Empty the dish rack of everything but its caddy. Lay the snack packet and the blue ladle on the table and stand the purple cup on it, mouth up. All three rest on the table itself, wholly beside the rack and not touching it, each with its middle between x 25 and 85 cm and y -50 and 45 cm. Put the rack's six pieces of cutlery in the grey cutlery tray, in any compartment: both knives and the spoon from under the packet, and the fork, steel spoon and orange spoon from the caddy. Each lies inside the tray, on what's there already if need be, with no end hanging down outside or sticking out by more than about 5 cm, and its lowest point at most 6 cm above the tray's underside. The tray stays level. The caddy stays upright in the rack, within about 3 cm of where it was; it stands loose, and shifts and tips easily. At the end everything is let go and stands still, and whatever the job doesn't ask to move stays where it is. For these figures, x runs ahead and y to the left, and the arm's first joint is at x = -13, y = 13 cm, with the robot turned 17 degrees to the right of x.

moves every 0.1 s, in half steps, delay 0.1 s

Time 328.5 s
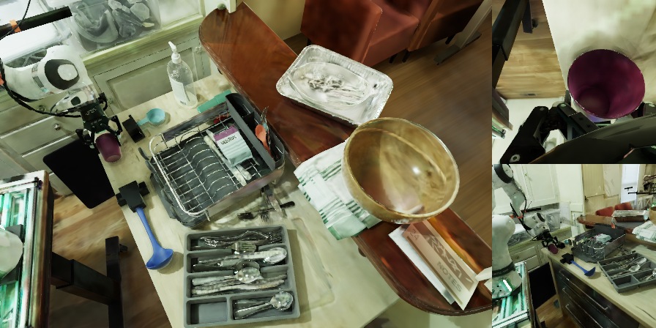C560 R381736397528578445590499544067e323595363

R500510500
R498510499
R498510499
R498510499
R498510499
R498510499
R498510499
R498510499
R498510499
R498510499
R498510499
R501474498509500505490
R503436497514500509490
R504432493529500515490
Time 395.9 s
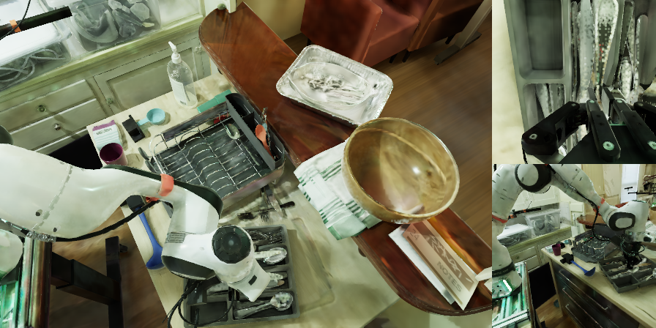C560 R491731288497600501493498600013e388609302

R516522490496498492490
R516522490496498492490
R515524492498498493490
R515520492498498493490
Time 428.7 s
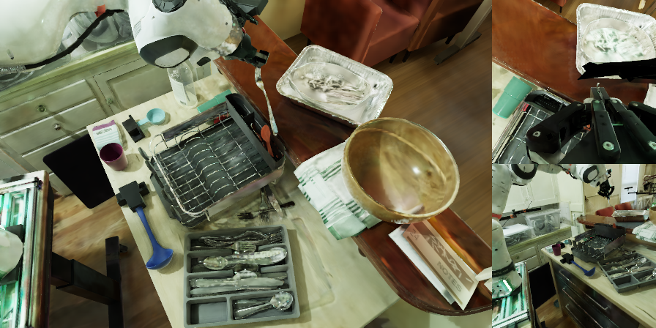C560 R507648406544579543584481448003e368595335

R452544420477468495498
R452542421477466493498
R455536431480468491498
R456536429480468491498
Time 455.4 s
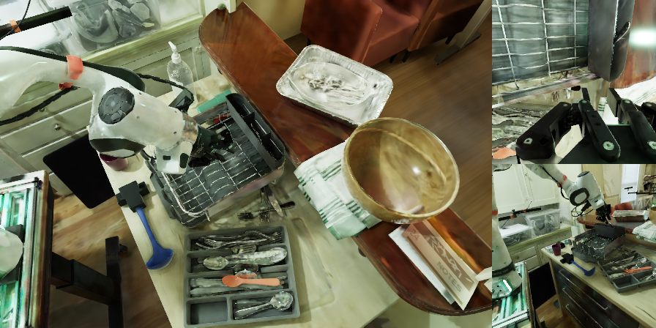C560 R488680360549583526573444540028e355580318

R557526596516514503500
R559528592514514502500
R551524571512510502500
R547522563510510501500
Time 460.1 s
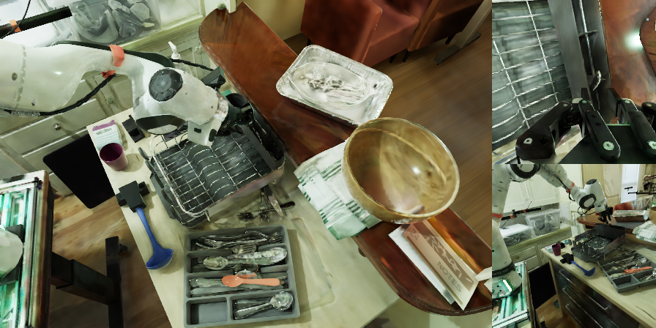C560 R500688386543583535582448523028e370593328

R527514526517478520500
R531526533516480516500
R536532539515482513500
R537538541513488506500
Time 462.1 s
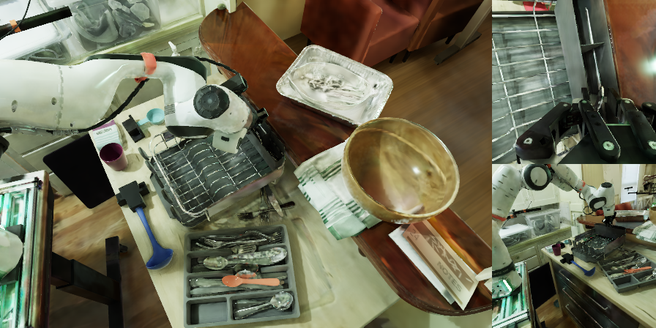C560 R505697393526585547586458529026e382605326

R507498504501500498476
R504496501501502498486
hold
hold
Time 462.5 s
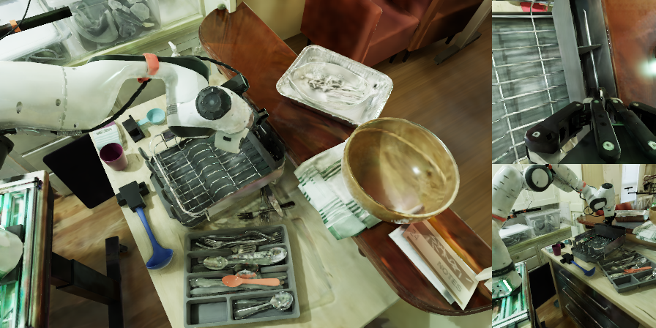C560 R506697394526584548585457529004e383606327

hold
R499500496
R499500496
R499500496
R499500496
R499500496
R499500496
R499500496
R497500495
R497500495
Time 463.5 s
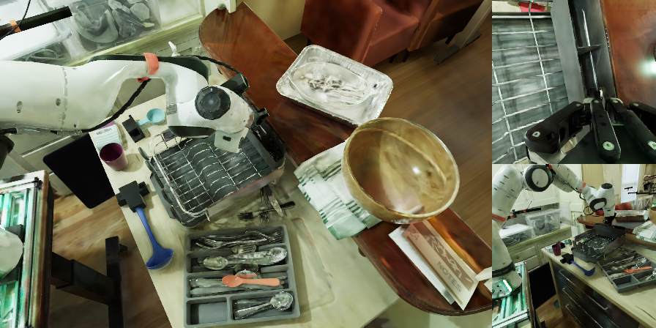C560 R506697394527584548585456529004e383606327

R497500495
R497500495
R497500495
R497500495
R497500495
R497500495
R497500495
R499500496
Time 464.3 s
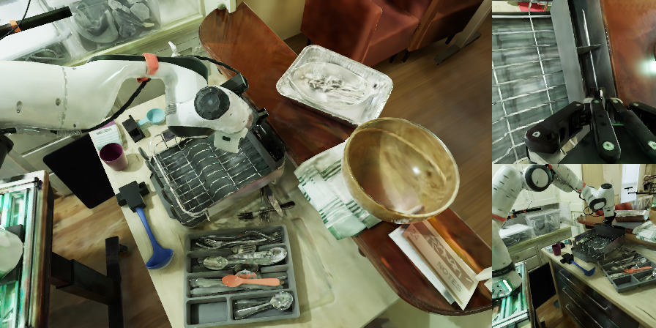C560 R506697394527584548585456528004e383606327

hold
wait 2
R490462511
R481426526
R471394539
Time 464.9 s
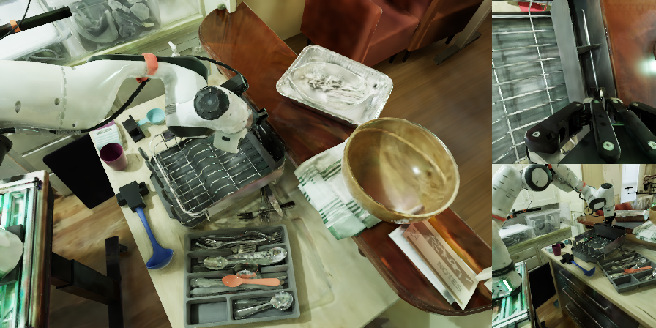C560 R506696394528583548585456528004e382605327

R458378552
R450376557499496504496
R446382558498496506497
R443384540496496507497
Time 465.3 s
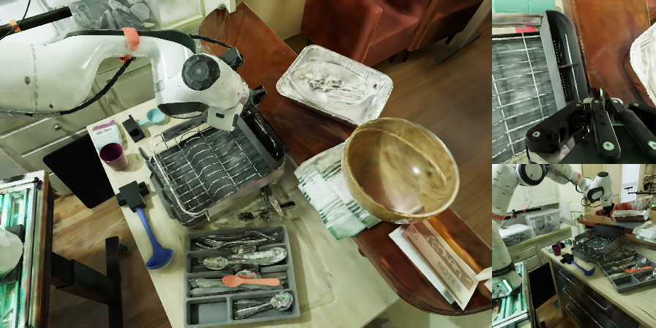C560 R504678400530582548584454527004e376599327

R441382525496498507497
R448410485492492504496
R451440451487486500497
R455472431484482499497
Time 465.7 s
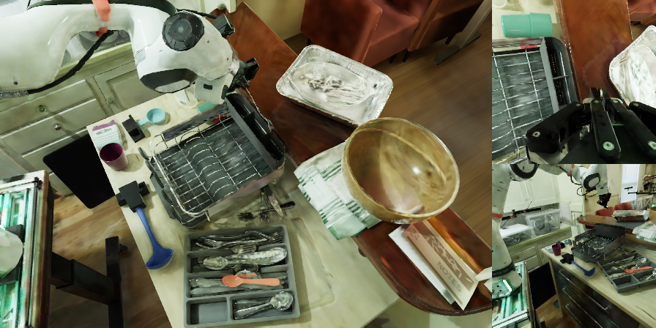C560 R498660402530583548584453528004e370592326

R459504420480474498497
R462522416477468495497
R463532419477466493497
R465534419475464492497
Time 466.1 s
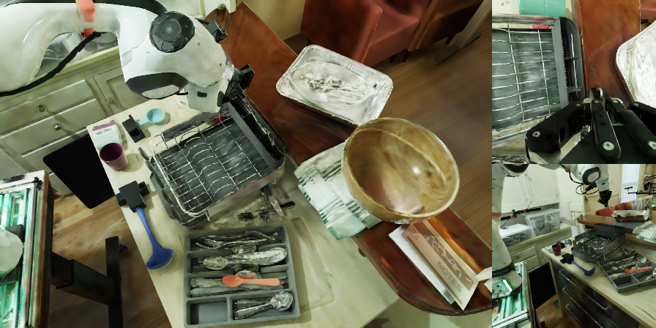C560 R496659388529586543580454539004e365587322

R465534419475464492497
R466530422476464490497
R468530423476464490497
R470530423476462488497
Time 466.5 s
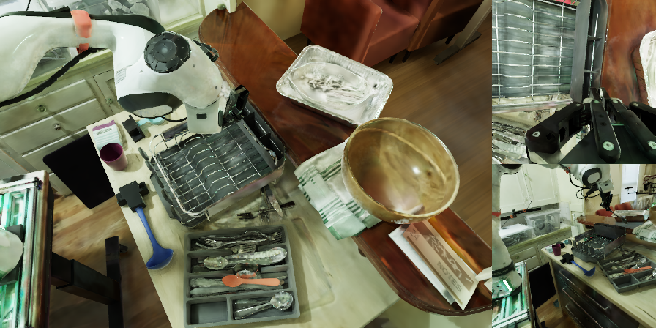C560 R493664374527589536571456555004e362584319

R473530426476464488497
R476534425477464486497
R478536426475464486497
R478536430478464484497
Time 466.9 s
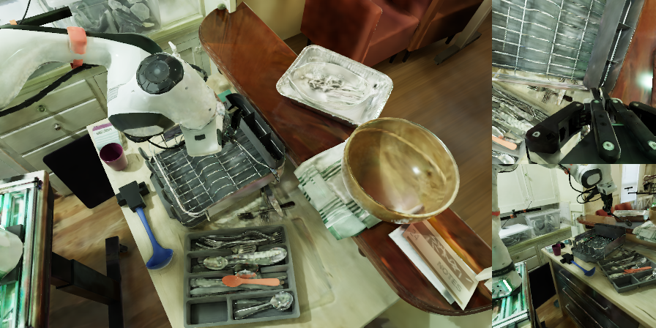C560 R490669361527591530560460569004e359582315

R478538430478464484497
R478540430478464484497
R480540431475464486497
R480542433475464486497
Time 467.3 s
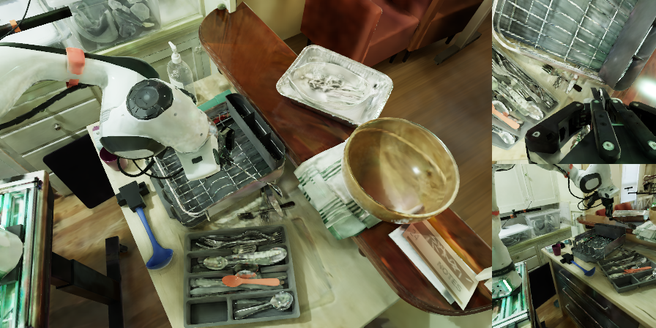C560 R488675348529593524547464581004e357581313

R480544433475462486497
R481544435477464486497
R482546433477464486497
R483546434475464486497
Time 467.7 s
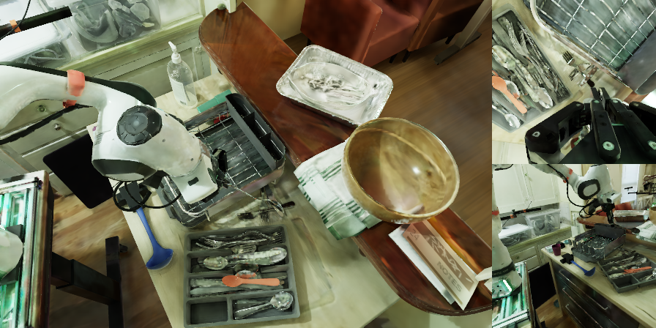C560 R486683335532593518533471590004e356580311

R483546436475464486497
R485546436475462486497
R485548436475462486497
R487546437475464486497
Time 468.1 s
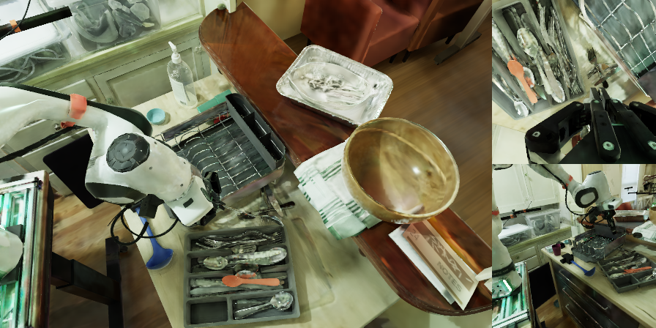C560 R483691324535593512518480596004e356580309

R487548435475464486497
R489550436475462486497
R492552439477464486497
R497560444479466487497
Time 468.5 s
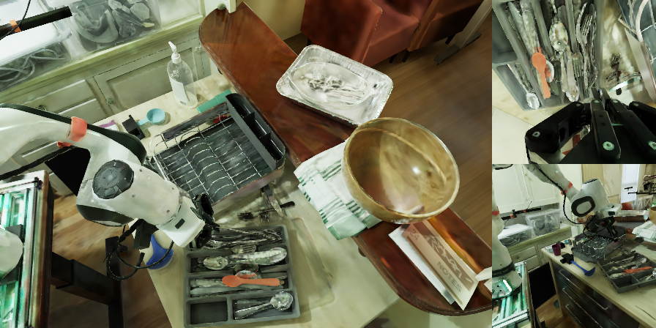C560 R480698311540591507503491600004e357580307

R499568449481466488497
R502574454481468488497
R509556473486476491497
R511566491492482493497
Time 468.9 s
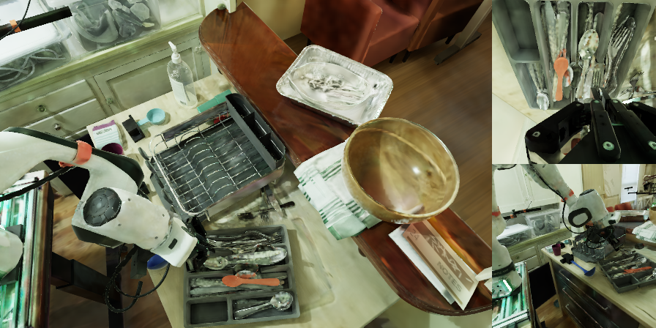C560 R477707300544590503489502599004e360582303

R517570506496486494497
R517576512497488495497
R520576511499490496497
R520566511499492497497
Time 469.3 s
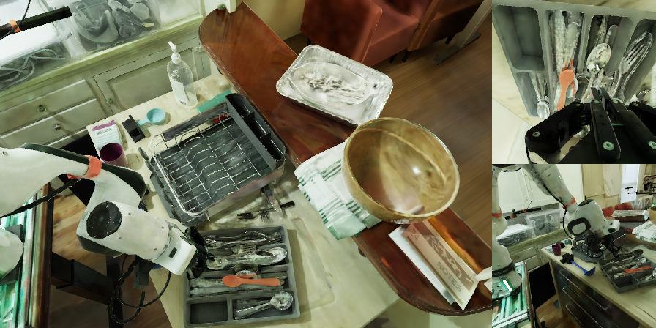C560 R476717298545589502485505599004e366586301

R524554512501494498497
R527542515501494496497
R531532516501494496497
R531528514501494496497
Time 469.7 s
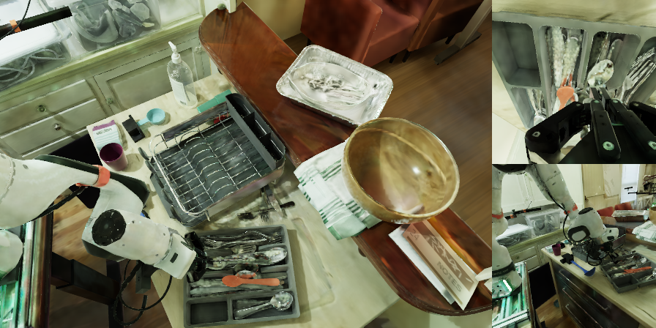C560 R475725298545589502484505599004e371589299

R531526514499494496497
R531524514499494496497
R531524514501494496497
R531522516501494496497
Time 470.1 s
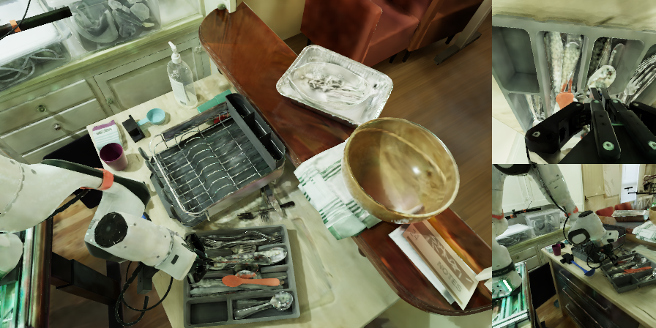C560 R475728298545589502485505599004e373591298

R531516516501494496497
R531514514501492498497
R529510514501492498517
R527510513501494498517
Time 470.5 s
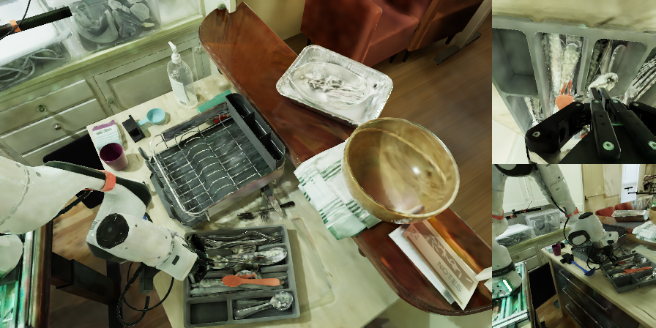C560 R475729298545589502485505599005e374592298

R527510515501494498515
R527508515501494498506
R523508514501494498500
R517508507
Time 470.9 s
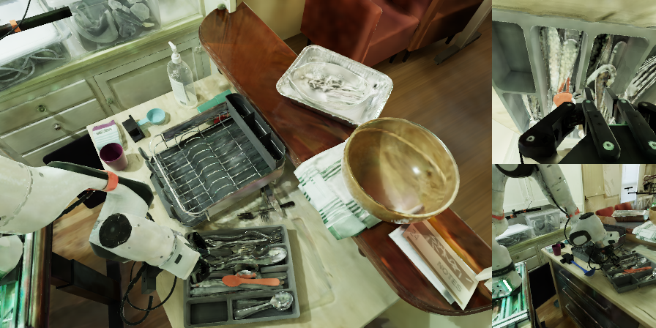C560 R477729299546589503483506598020e375593297

R508504502
hold
hold
R497496501
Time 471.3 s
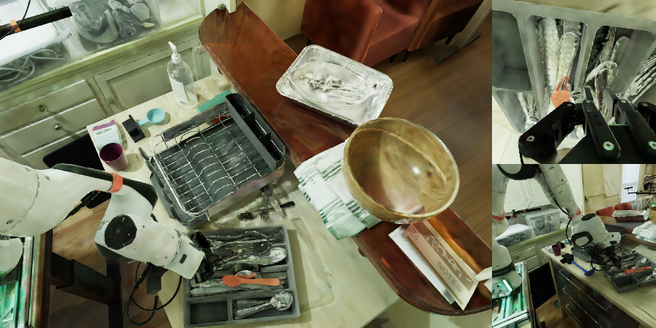C560 R479731299546589504481505598020e376595297

R497496501
R496496501
R496496501
R496496501
R496496501
R496496501
R496496501
R496496501
R496498501
R496498501
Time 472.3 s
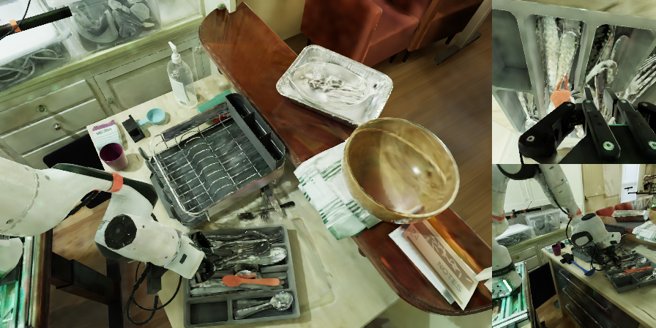C560 R479730300546589504482505598020e376595297

R496500501
R496500501
R496500501
hold
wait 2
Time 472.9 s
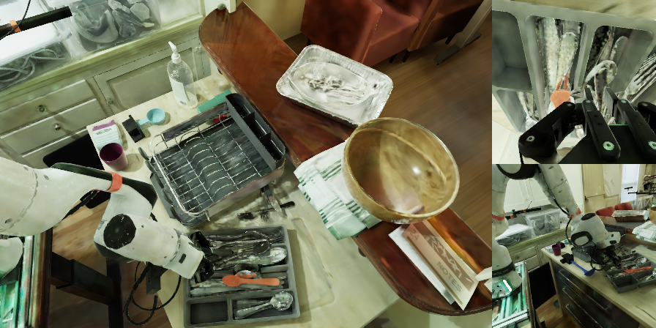C560 R479730300546589504482505598020e376594297

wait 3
R488460498
R476416496
R463378497
R451356497
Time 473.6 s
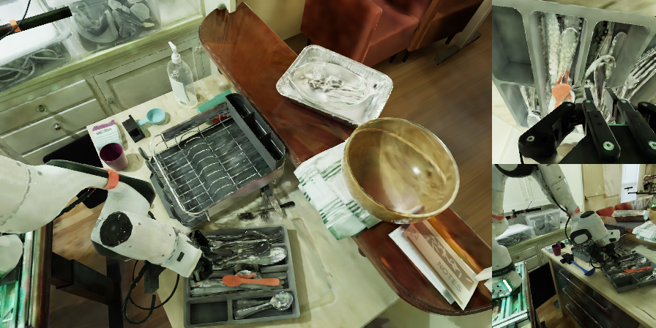C560 R479725300547588503481506598020e372591298

R447346496
R447346496
R457350497
R467352498503504505500
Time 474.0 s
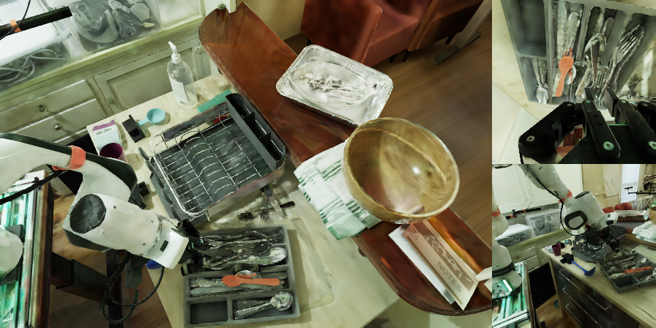C560 R474703299548588504480507598020e356580301

R476398496
R481444494
R487484489
R491508489
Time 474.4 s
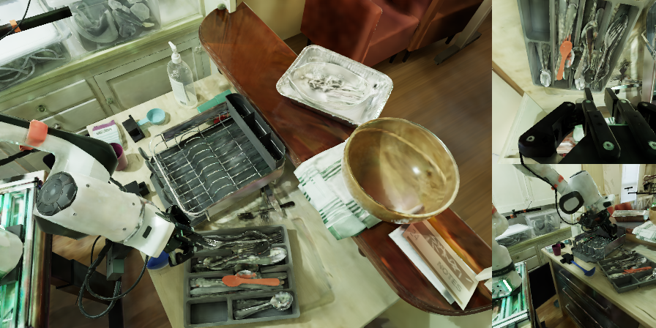C560 R472686300548588505480506598020e342574304

R497512489
R499510489
R503506490
R504504493
